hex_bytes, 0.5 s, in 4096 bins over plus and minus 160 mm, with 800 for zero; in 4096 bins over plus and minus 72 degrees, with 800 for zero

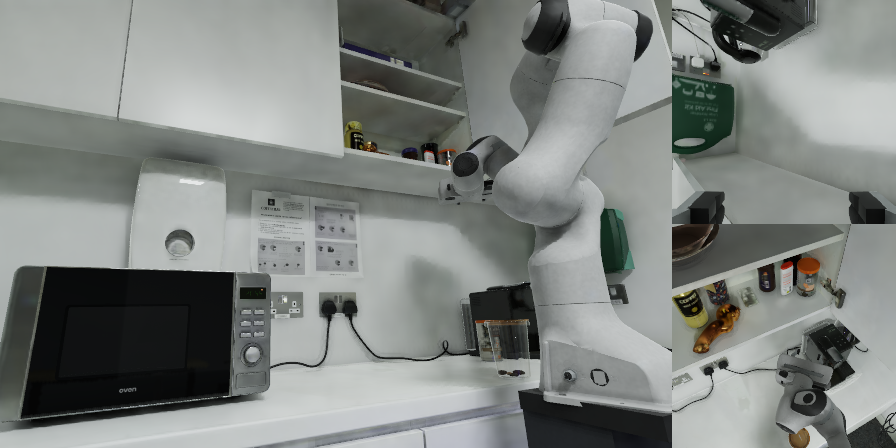R 471 -384 1192, 37 6 93, -93 0 37, 70. Camera 145, 1 -26 97, 100 4 0

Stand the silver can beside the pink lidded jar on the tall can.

2378506987787E57F510D
